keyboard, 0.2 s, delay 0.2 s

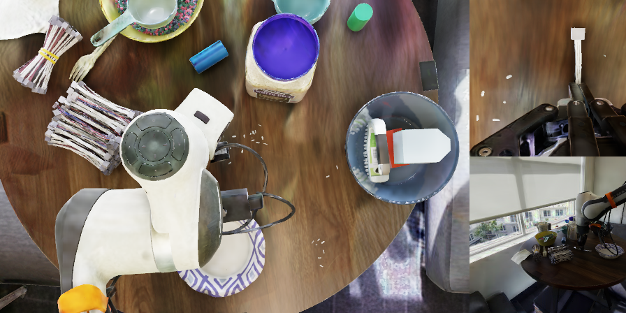R -94 839 36, 0 100 0, -98 0 -19, 4. Camera 852, -3 100 5, 100 3 0

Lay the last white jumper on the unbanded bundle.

> r34 w1 x4
